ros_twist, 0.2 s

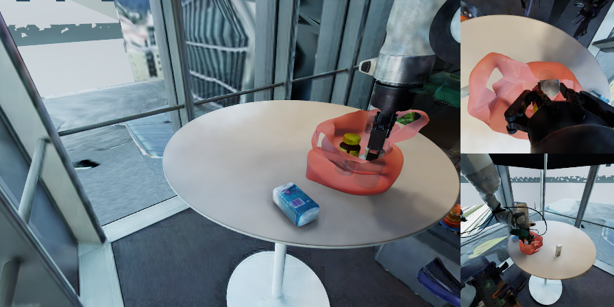R 481 34 90, 1 0 -100, -34 94 0, 53. Camera 266 549 375, 75 -43 -51, -53 -85 -5

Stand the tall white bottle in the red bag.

twist: {linear: {x: 0.002, y: 0.006, z: 0.121}, angular: {x: 0.00, y: -0.01, z: 0.02}}
gripper: {position: 0.054}
